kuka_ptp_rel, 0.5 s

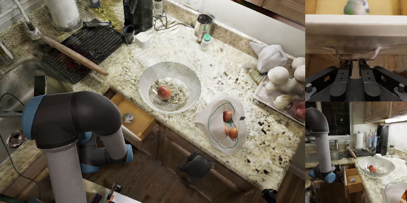R joints -151 -44 134 -201 -110 41, 395 277 -136, 46 -13 -88, -28 -96 0, 13. Camera 20 -93 1010, 48 18 -86, 36 -93 0

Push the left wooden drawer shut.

PTP_REL {A1 -1.68, A2 2.61, A3 -2.50, A4 -3.44, A5 -1.58, A6 -2.52}
GRIP(13.2)
